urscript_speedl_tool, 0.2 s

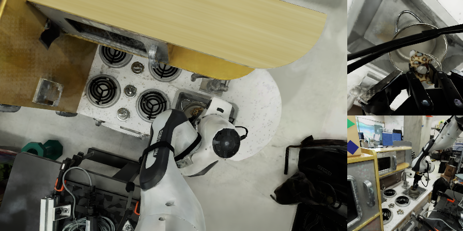R 91 843 30, -8 98 20, -93 0 -36, 27. Camera 887, 0 100 4, 100 0 0

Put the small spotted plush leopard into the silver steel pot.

speedl(in_tool([0.004, 0.000, 0.009, 0.00, 0.00, 0.00]), a=5)
rq_move(255)
